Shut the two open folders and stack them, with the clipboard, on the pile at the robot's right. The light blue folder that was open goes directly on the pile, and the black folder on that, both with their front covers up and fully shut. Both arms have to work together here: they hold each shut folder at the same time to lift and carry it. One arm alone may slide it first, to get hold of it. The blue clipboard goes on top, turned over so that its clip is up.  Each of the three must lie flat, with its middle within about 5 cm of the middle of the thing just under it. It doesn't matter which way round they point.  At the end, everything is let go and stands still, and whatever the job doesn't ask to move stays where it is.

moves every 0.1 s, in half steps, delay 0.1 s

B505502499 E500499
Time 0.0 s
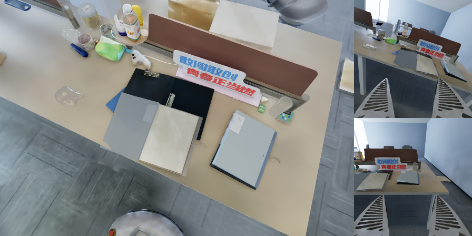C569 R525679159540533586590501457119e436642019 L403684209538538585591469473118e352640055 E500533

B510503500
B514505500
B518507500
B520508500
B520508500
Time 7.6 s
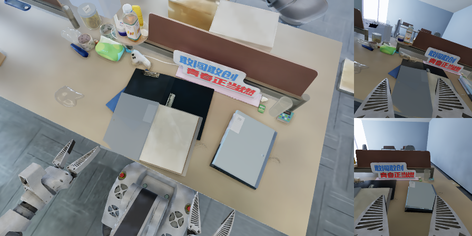C569 R533679243540533586590501457119e444642102 L411684293538538585591469473118e360640139 E500533

R493512536498496501460 L500534485496500482460e473482499
R489518553497496499460 L496546478495500476470e461480502
R488518565497496499468 L498560472492502473478
R487518568497496499492 L499562470493502470500
R490516569497496499500 L498562472493500470500e467502515
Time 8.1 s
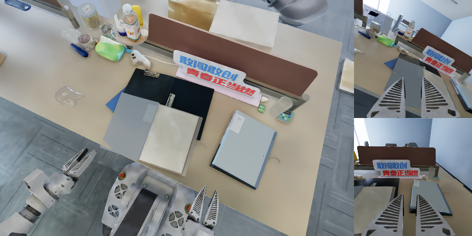C569 R530684252538535586591501459031e449653108 L411695289545535582584453474043e356637139 E500533

R491516570498494501500 L495562474492498468500e455506521
R491516570 L496564473493502470500
R489516571499496498500 L496562473493502470500
R488518569497496499500 L497560475493500470500e474526530
R490518569497496499500 L498560477493500470500e469528534
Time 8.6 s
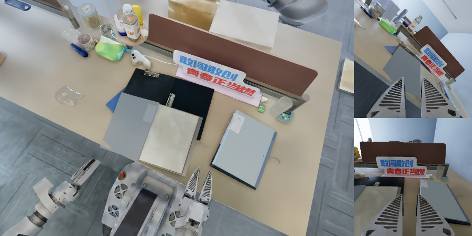C569 R526690271533538586593501463034e457669123 L411713280555526579566428479043e350641144 E500533

R491518570497496499500 L501562473493502470500
R490518569497494499500 L500560476495500469500
R490516569 L496560478495500469500
R490518569498496501500 L496562478493500470500e491546544
R490520569498496501500 L496560478493500470500e492546545
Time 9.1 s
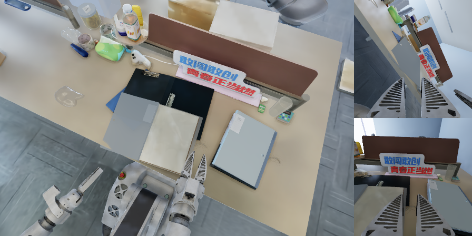C569 R522697287530541586595500467034e463677139 L412729273561516577543411484043e347650151 E500533

R489516571498496501500 L499556478494500472500
R489518571496496500500 L499540487495500480500
R489516571494496501500 L503526492496502486500
R489514571492498502500 L503510497498500492500
R489512571490500502500
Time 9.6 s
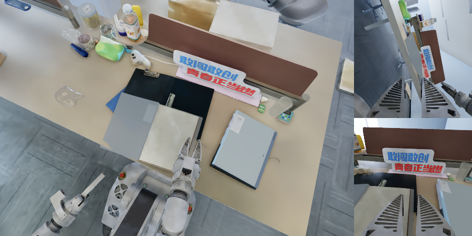C569 R519703304526545585596500471034e467681156 L412740268564509576527404488043e346658160 E500533

R489512571488500503500
R487510572488500503500 L499496503
R487510572488500503500 L499496503
R485510573489500505500
R485510573489500505500
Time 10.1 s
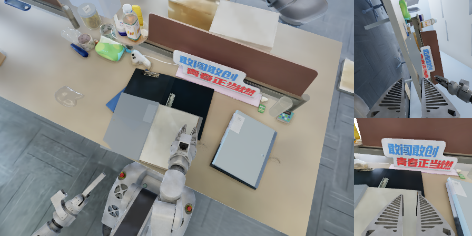C569 R516709319524555580596500471034e468680176 L412740268564508577526404488043e347659160 E500533

R485510573488498503500
R487510572488498503500e518466586
R490510573488500503500
R488510574488500503500
R483510574489500505500
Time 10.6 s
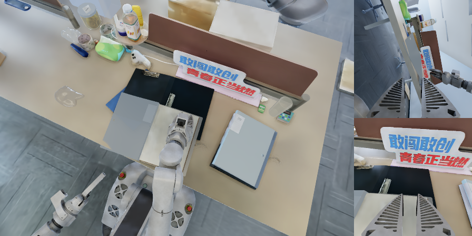C569 R512715337521566572596499472034e471671199 L412740269564508577526404488043e347659160 E500533

R482508575489498505500
R480504575489498505500e527436582
R484510569493500503500e531442567
R497514556496500500500
R500512538
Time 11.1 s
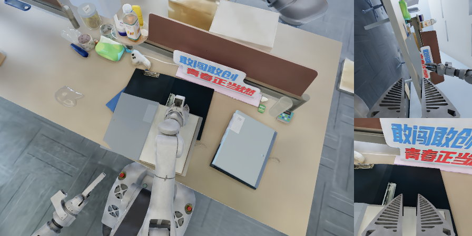C569 R507721351518573565596500473034e474658217 L412740269564508577526404488043e347659160 E500533

R497512528
R492516521
R492518517
R493514514e522494510
R495510513e524494509
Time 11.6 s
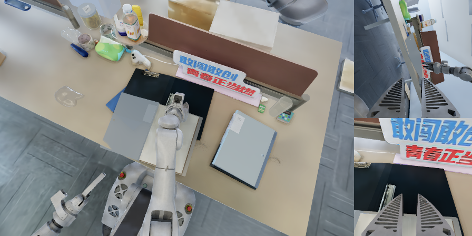C569 R506727357518574565596500474034e477653222 L412740269564508577526404488043e347659160 E500533

R512506508
R504502509
R497504508
R495506509
R493506510e516494506
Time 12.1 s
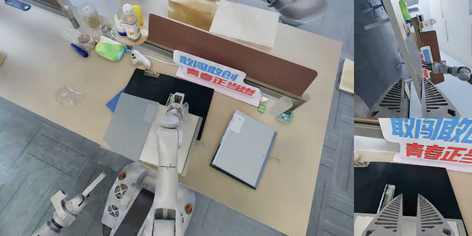C569 R508729358519574564596499473034e479653223 L412740269564508577526404488043e347659160 E500533

R493502510e518496505
R513498505
R506496504
R499496503
R497496503
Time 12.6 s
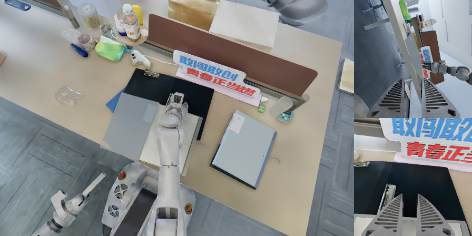C569 R507730359518574565596500473034e481652223 L412740269564508577526404488043e347659160 E500533

R497496503
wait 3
R500504500
R501508502
R500512500
R501512502
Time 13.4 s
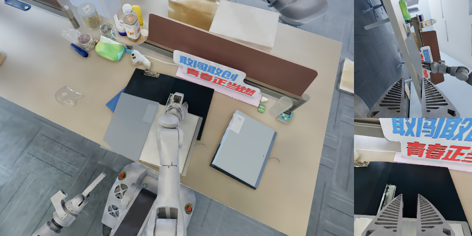C569 R507731360518574565596500473034e481652223 L412740269564508577526404488043e347659160 E500533

R500512500
R500510500
R500512500e512496503
R502510499e515498504
R513506500
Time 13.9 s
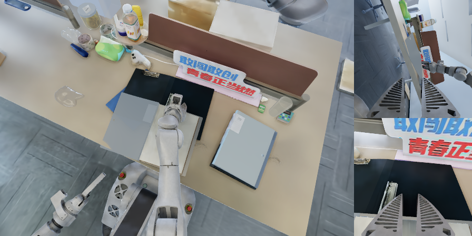C569 R506734360517574565596500474034e482652223 L412740269564508577526404488043e347659160 E500533

R509508500
R502512499
R500508500
R500500500
R500500500
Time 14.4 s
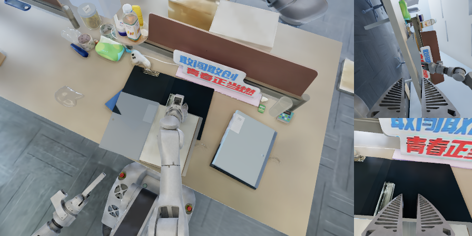C569 R507735360518573565596500473034e483652224 L412740269564508577526404488043e347659160 E500533

R499500498
R498502496
R493504479
R486510460
R477520436
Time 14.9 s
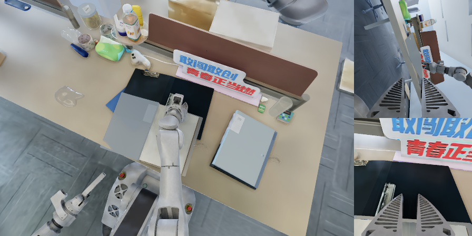C569 R506733360519573566596500473034e482654222 L412740269564508577526404488043e347659160 E500533

R473522422
R479522439
R480522437496504502500
R478516429498506501500
R478516442e491536451
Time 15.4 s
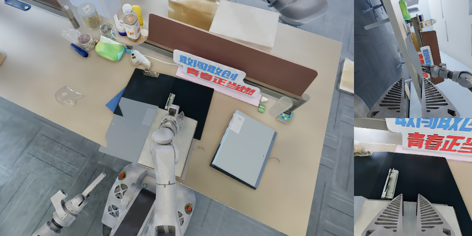C569 R502734348520573566596499472034e480666210 L412740269564508577526404488043e347659160 E500533

R476520443e499530454
R480520437
R480522439
R481522449
R487520466
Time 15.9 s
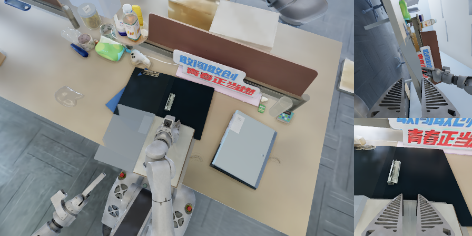C569 R498734336521572566595500470034e477673198 L412740269564508577526404488043e347659160 E500533

R491518480
R498498490
R500478496
R503446497
R505422496
